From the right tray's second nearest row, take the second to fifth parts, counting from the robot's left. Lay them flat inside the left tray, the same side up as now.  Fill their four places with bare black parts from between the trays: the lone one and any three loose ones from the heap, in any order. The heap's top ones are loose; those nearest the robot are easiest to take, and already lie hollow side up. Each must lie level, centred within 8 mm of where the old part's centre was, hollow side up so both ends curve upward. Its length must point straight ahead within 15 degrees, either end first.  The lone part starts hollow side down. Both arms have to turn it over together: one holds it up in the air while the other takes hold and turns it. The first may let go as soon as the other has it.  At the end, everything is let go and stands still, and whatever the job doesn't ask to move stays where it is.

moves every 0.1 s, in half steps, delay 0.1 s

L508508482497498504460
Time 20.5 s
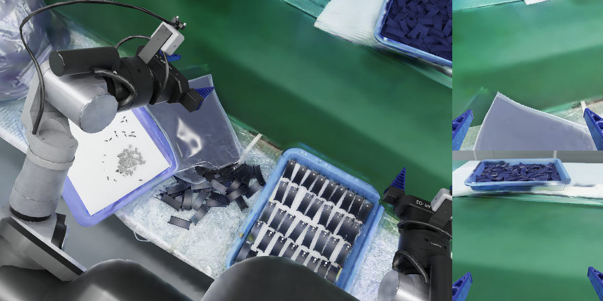C570 R611696309537527589592499462104e556660188 L486668357560559553568497426104e418654270

L515514462494498506460
L535528423481494515460
L541540402472490524460
L559534387471492525465
L556536387469490526481
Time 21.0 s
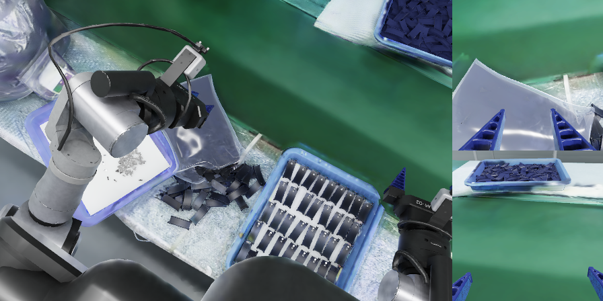C570 R611696309537527589592499462104e556660188 L492677338544578545575496434030e423654275

L560536385469492526495e548488567
L557538384470492528500e508432630
L549544386470492533500
L545548383469490535500e565388649
L543552384475490532500e596428591
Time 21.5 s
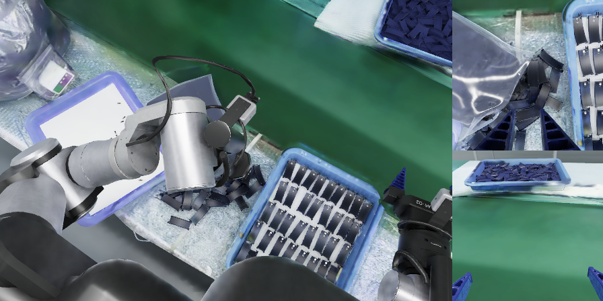C570 R611696309537527589592499462104e556660188 L505685312523594525582495443025e433646294

L546552392481494524500e604474534
L549560395491500512500
L550564401
L547576408
L545582420e556516473
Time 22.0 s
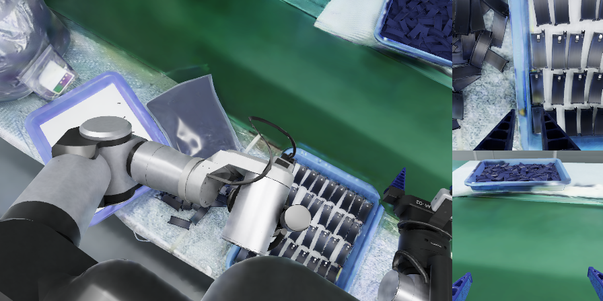C570 R611696309537527589592499462104e556660188 L520702283511598515584499447025e455643299

L528572448e542500488
L520552475
L510528490
L502508495
hold
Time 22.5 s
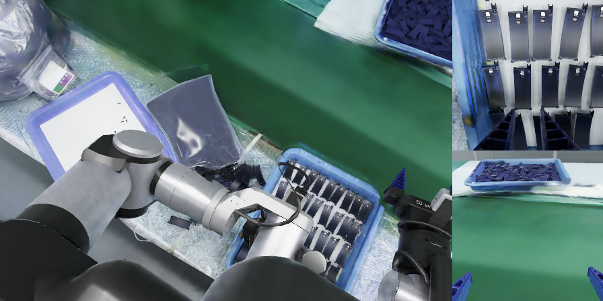C570 R611696309537527589592499462104e556660188 L524713275510598515584500446025e462645295

hold
L498520505
L497538511500502500500
L492544511
L493540508
L496530505e501494506
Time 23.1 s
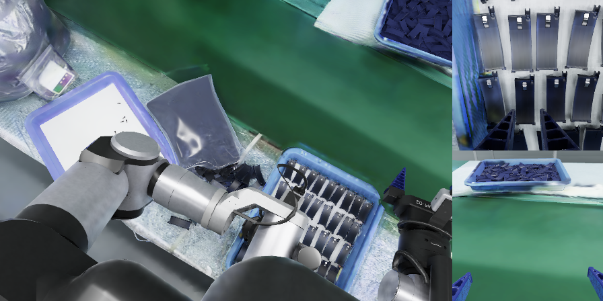C570 R611696309537527589592499462104e556660188 L524720277510598515584499446025e461645295

L497522502e504492507
L500512504
L501508502
L500504500500502500486
L501502497500502500486
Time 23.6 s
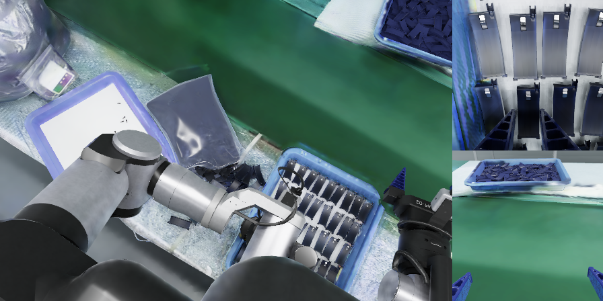C570 R611696309537527589592499462104e556660188 L524724277510598515584500446022e461645295

L499500498500502500492
L500500500500502500494
L500500500500500500494
L500500500500500500494
L500478500500500500504
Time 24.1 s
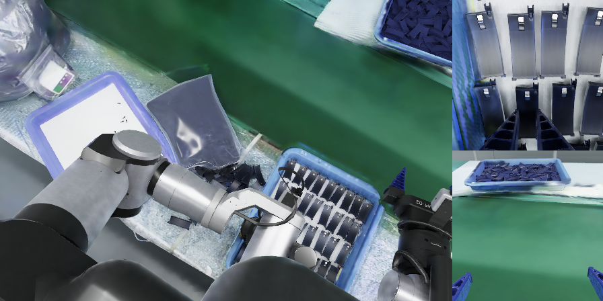C570 R611696309537527589592499462104e556660188 L524724277510598515584500445017e461645296

L500454500
L505440502
L505440502
L504464500
L503486501e507486512
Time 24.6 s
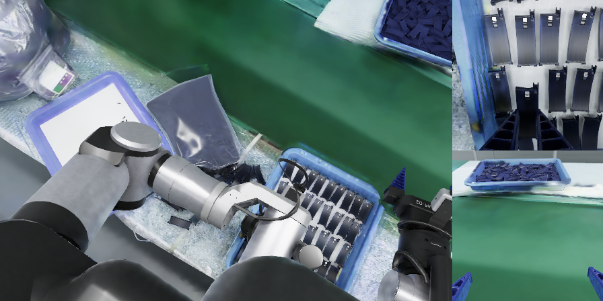C570 R611696309537527589592499462104e556660188 L524712277510598515584500445017e462642298

Le503488510
L502498503
hold
hold
L484490509
L469482517
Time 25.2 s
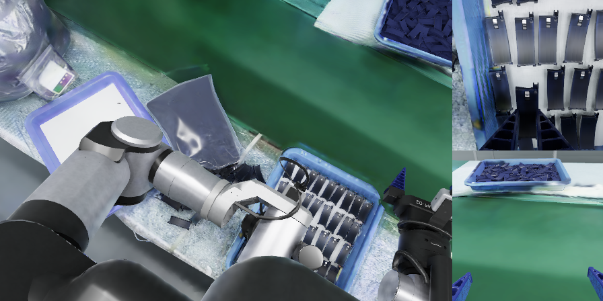C570 R611696309537527589592499462104e556660188 L523711278510598515583500445017e458639301

L431486536500504500500
L404494549498506501500e398462543
L385500557498508501500e377450538
L384498555500510500500
L380500553500510500500
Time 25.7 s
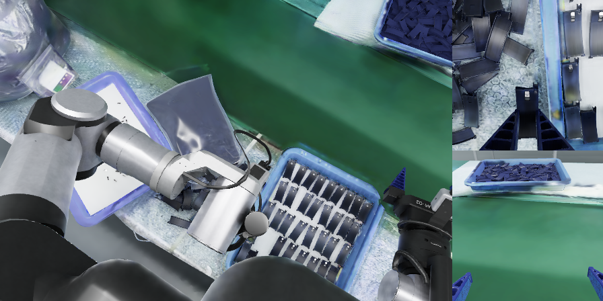C570 R611696309537527589592499462104e556660188 L499710291510598514580500440017e436629307

L384500555500510500500
L382500556500510500500
L381500557498510501500e386414472
L381500557498508501500e403412465
L380500560500506500500
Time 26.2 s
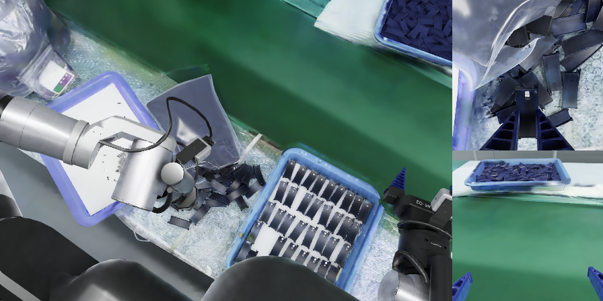C570 R611696309537527589592499462104e556660188 L470709306513598513573499432017e408609305

L379502562501508502500
L378502561501508502500
L376502562501508502500
L373502564501506502500
L374502565501506502500
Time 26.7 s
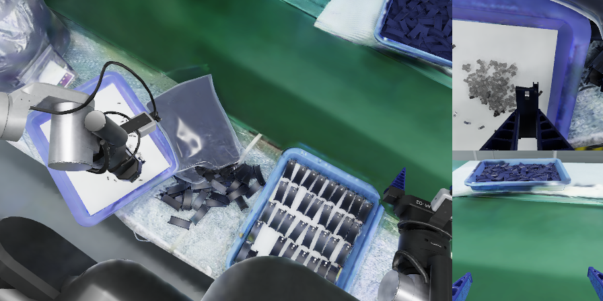C570 R611696309537527589592499462104e556660188 L440709321515598511566499425017e396589298

L376502562501506502500
L422502541
L427502538502502503500
L447500527
L423500538502502503500
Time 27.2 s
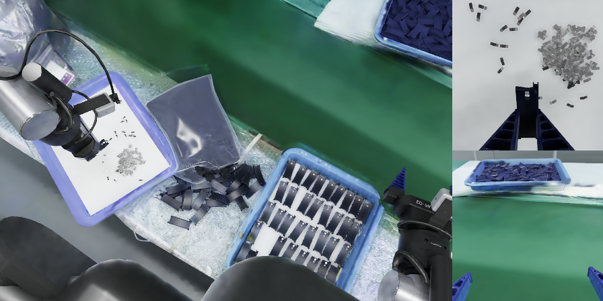C570 R611696309537527589592499462104e556660188 L419709332515598511561500421017e395584296

L443500529
L420506542501502502500
L408514549500508500500
L407536547
L436554533503500501500
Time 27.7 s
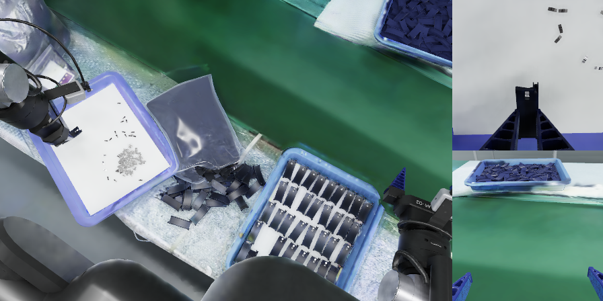C570 R611696309537527589592499462104e556660188 L401713342515598510556500417017e394590295

L473552513e491572489
L482536508e492554486
L492522507
L495516503
L497510502
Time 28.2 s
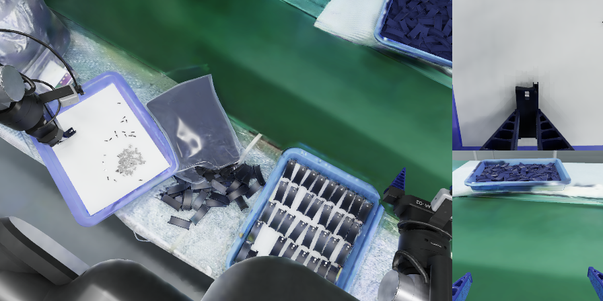C570 R611696309537527589592499462104e556660188 L397722344516598510556499417017e393602294

L499506503
L499502503501500502514
L499500503501500502508e496508493
Le496508493
hold
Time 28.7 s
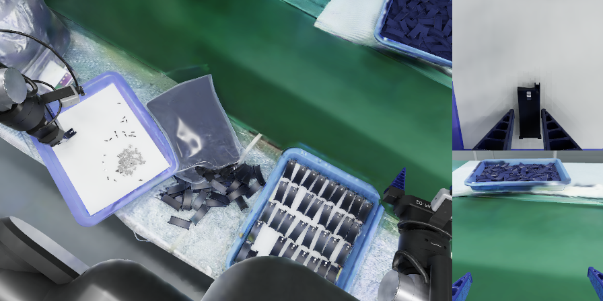C570 R611696309537527589592499462104e556660188 L397723344515598511556500417026e393604294

hold
hold
hold
hold
hold
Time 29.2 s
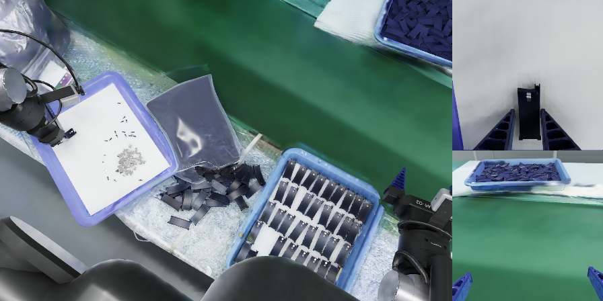C570 R611696309537527589592499462104e556660188 L397723344515598511556501417026e393604293

hold
hold
hold
L503480496
L506460494
L527440487500498500500
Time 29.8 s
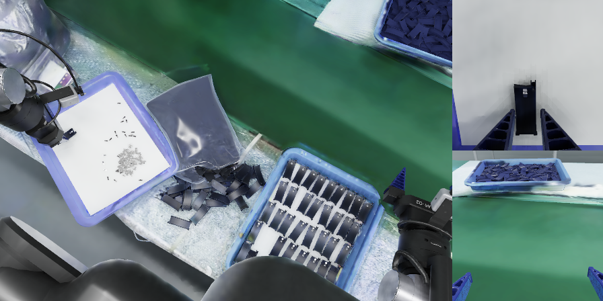C570 R611696309537527589592499462104e556660188 L397719343515598511557500418026e393599293

L547432474499496498500
L578456450499498498500
L596484433499494498500
L607496429498496497500
L573496459
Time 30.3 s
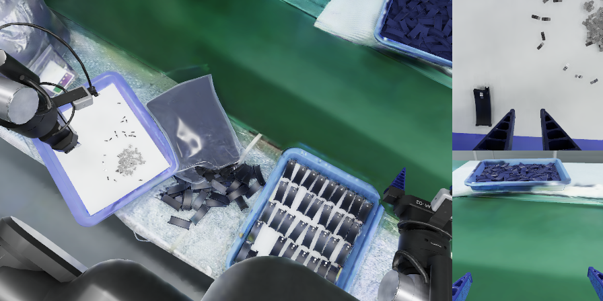C570 R611696309537527589592499462104e556660188 L415710332514598512562501422026e393584294

L572498460501500497500
L552498471
L580498454500498496500
L597498444501492497500
L623498429500494496500
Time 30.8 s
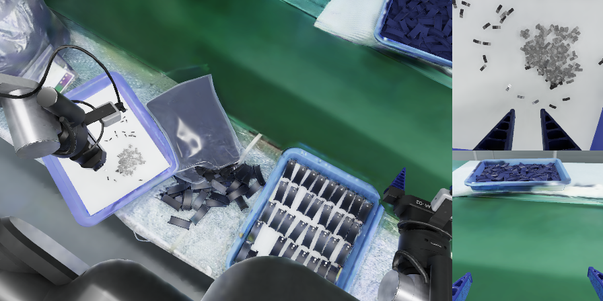C570 R611696309537527589592499462104e556660188 L433710322514598513566501425026e394588294

L621496433501496497500e492576498
L621496433501496497500e497600495
L615498432500492496500
L618496432502494495500
L615496436503494496500
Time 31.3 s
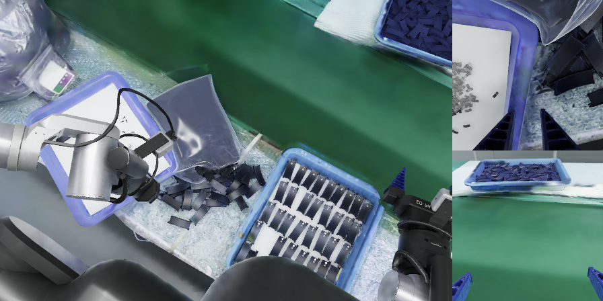C570 R611696309537527589592499462104e556660188 L462710305514598516571501429026e397611294

L611508436501494497500
L606520439501496497500
L571530459e559590479
L539538476499498498500e535556476
L510526492
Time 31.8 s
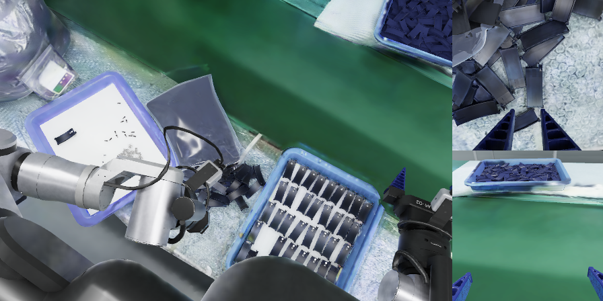C570 R611696309537527589592499462104e556660188 L483715293516597517574500432026e410636292

L500510496
hold
hold
L497518499
L499534498
L498538497
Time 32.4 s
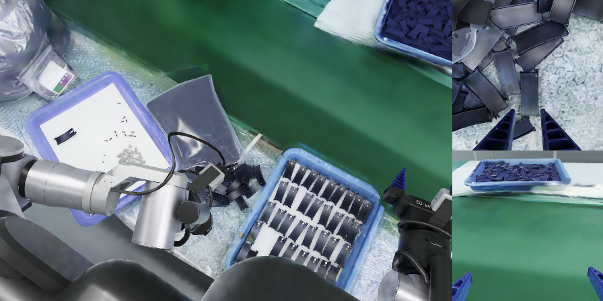C570 R611696309537527589592499462104e556660188 L483719292516597517574500433026e411639290

L499532498
L499524498
L498518497
L499512498
L499508498
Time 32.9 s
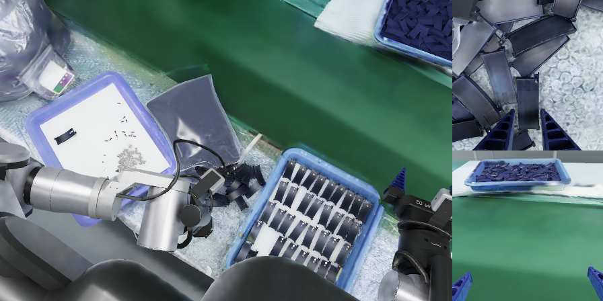C570 R611696309537527589592499462104e556660188 L483725292515597517574500433026e412640289

L500504500500500500485
L499502498500500500485
L499502498500500500492
L499502498498500501494
L499502498498500501494
